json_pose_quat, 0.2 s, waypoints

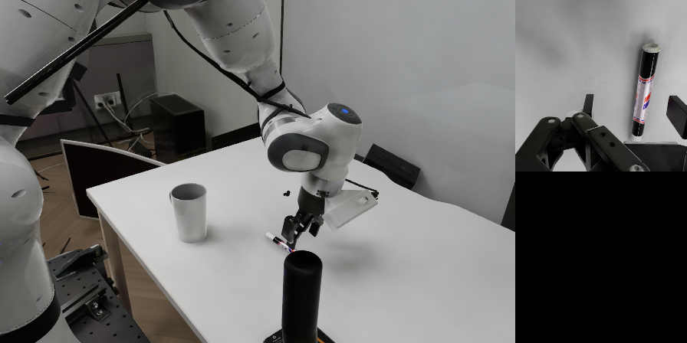R 571 8 37, -1 24 -97, -100 -3 0, 68. Camera -14 -527 630, 57 68 -47, 77 -64 0
{"arm": {"position": [0.571, 0.008, 0.037], "rotation": [0.084, -0.712, 0.691, 0.087], "gripper": 0.068}}

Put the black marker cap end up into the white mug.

{"arm": {"position": [0.552, 0.034, 0.046], "rotation": [0.004, -0.720, 0.694, 0.006], "gripper": 0.073}}
